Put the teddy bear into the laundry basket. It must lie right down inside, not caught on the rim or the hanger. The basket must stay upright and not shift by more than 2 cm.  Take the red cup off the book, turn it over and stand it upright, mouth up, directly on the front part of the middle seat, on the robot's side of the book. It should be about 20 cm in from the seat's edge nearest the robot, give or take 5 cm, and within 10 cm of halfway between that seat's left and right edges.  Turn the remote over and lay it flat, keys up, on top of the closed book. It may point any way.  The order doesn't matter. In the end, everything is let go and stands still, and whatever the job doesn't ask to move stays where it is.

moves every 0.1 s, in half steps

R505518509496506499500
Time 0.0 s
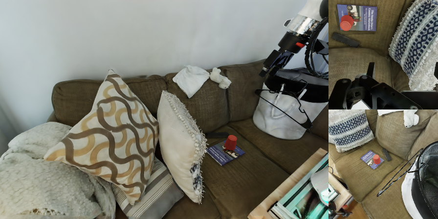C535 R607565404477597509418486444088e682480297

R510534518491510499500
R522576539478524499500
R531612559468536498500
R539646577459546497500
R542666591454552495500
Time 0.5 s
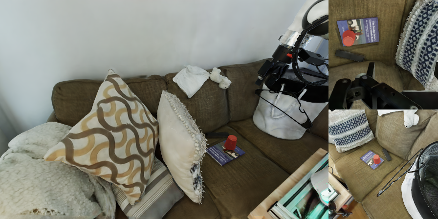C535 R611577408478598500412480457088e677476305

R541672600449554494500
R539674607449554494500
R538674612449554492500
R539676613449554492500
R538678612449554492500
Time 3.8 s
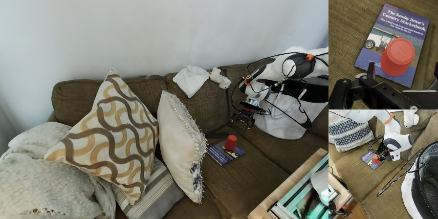C535 R635682454457573447422500563088e652548406

R482544479
R473568471
R470584468
R470592468
R474584475
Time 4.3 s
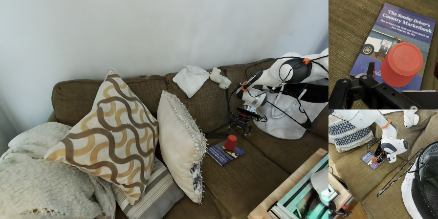C535 R630693448455571446423500564088e651553407

R481572481505498496500
R487554492505498496500
R493540498506498498500
R498524505506498498500
R500516506506498498500
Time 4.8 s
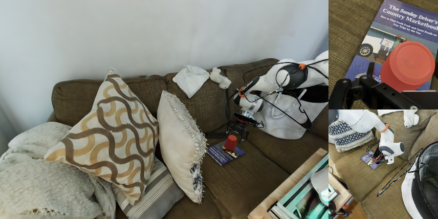C535 R627700445456571445423501564088e650559406

R501512508506498498460
R500510506506498498460
R502510506506498498460
R501510504506498498460
R501510502504498499460
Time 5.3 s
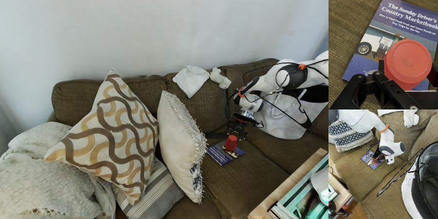C535 R627701446456572446423500564062e650559406

R501508502504498499460
R503508501504498499460
R503508501504498499460
R503508501
R503506501
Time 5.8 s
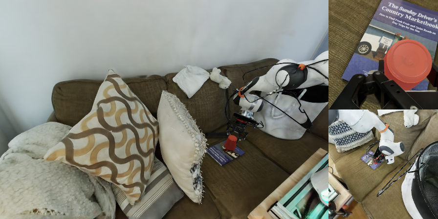C535 R627701446456572446423500563062e649559406

R503506501
R503506501
R503492501
R503478501
R501454497508490506490
R501430496513480514490
R497422486527452535490
R497420473537428553490
R498432463547406569490
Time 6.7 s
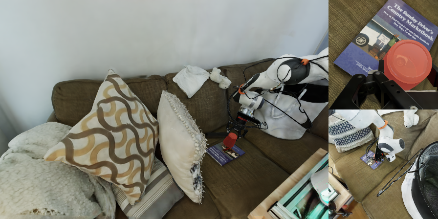C535 R626696447457574448411476540062e649553406

R501444455552392577490
R503454453556386582490
R505460454556384584490
R504464456557382586490
R505464458558382588490
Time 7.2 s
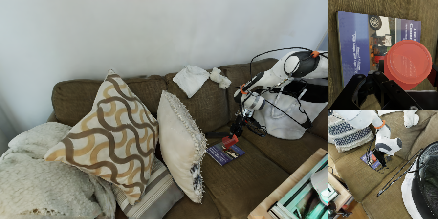C535 R624695442458573446436434461062e655549407

R503464461558382590490
R504464463558382590490
R506466462558382590490
R507466464561382591490
R507468464561384591490
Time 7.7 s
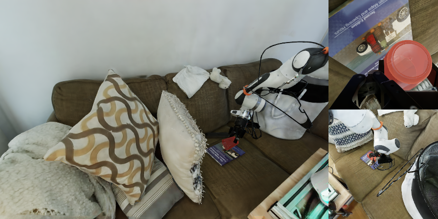C535 R622694436458571443522447418062e663548407

R507470466559384592490
R508482468551396582490
R508496474546410571490
R510522480530438549490
R509542484519460531490
